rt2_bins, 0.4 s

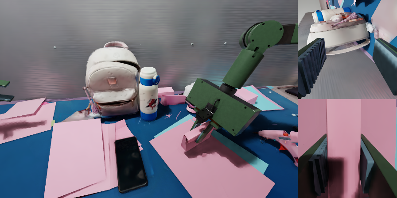R 393 -140 85, -11 32 -94, 86 51 8, 23. L 486 457 186, 25 -91 -34, 5 36 -93, 53. Base. Head 0 34. Camera 137 1 394, 82 0 -57, 0 -100 0

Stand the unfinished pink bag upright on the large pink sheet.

0 129 128 121 129 127 127 199 128 128 128 128 128 128 100 128 128 128 128 128
